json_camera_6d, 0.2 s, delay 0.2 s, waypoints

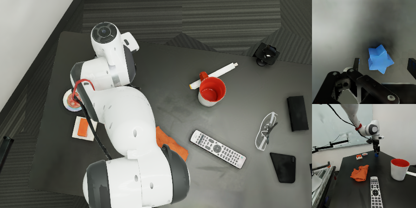R -143 -118 1322, -1 23 97, -97 -23 4, 83. Camera 1308, 0 -22 -98
{"arm": {"position": [-0.143, -0.118, 1.322], "rotation": [-0.234, 0.946, -0.222, -0.972, -0.230, 0.045], "gripper": 0.083}}

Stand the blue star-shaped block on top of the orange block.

{"arm": {"position": [-0.140, -0.117, 1.336], "rotation": [-0.240, 0.947, -0.213, -0.971, -0.235, 0.052], "gripper": 0.083}}
